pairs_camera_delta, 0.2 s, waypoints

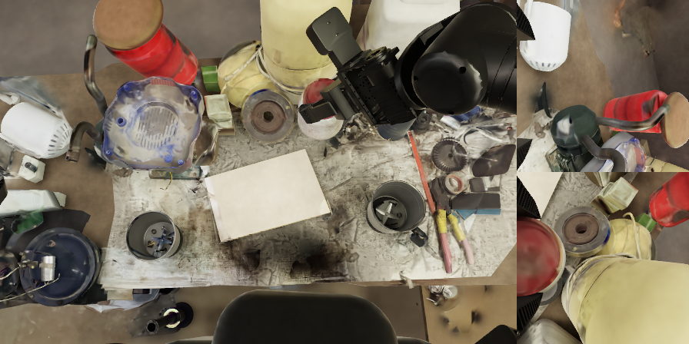R 117 -140 714, -25 -11 96, 77 -63 13, 75. L -503 -6 716, 41 -53 74, 89 42 -19, 94. Camera 868, -7 -29 -95

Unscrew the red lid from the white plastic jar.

R: position x=-7 y=+6 z=-6 rotation rx=-0.2 ry=-0.6 rz=-1.7 grip=-41
